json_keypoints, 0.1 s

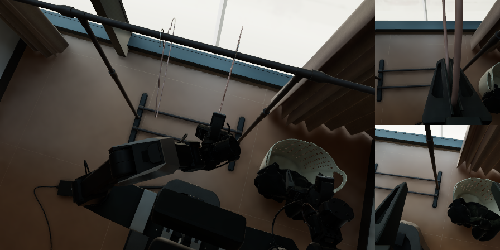R 262 -285 994, 80 19 -57, 23 -97 0, 92. L 349 13 940, 82 3 -57, 5 -100 2, 5. Camera 100 31 1821, 23 8 -97, 33 -94 0
{"right": {"points": [165.5, -307.6, 1061.9, 249.0, -230.8, 993.7, 274.4, -339.7, 993.9]}, "left": {"points": [251.2, 9.4, 1008.5, 350.0, 1.0, 939.8, 348.6, 25.7, 939.3]}}

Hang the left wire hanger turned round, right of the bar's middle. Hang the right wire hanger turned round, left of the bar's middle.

{"right": {"points": [165.5, -307.5, 1061.8, 249.0, -230.7, 993.5, 274.5, -340.0, 993.8]}, "left": {"points": [247.1, 8.7, 997.6, 345.2, 2.8, 927.9, 344.2, 22.8, 927.7]}}
